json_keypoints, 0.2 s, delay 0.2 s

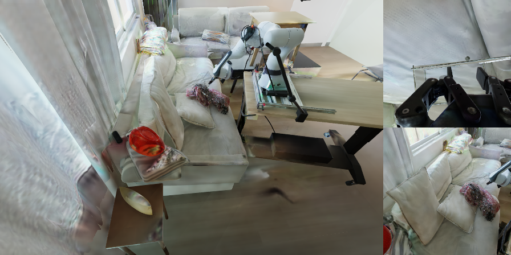R 465 -467 88, 48 -27 -83, 34 93 -10, 46. Camera 385 1268 1098, 12 -70 -71, -99 -17 0
{"arm": {"points": [407.8, -434.8, 188.5, 454.2, -497.8, 91.7, 476.7, -436.2, 84.8]}}

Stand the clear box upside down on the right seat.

{"arm": {"points": [404.6, -434.1, 192.5, 452.0, -498.2, 96.9, 474.1, -436.6, 89.3]}}
